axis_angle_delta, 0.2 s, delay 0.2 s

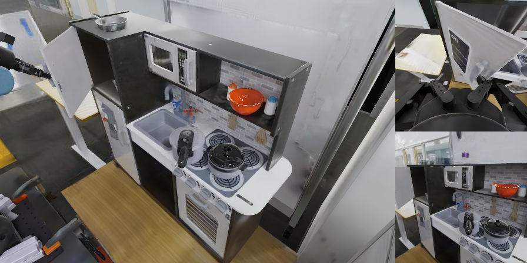R 395 310 258, 73 9 -67, 12 -99 0, 85. Camera 142 -620 628, 60 48 -64, 63 -78 0

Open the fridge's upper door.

position: -1.0 2.4 0.2; rotation: 0.02 -0.04 -1.00 4.8
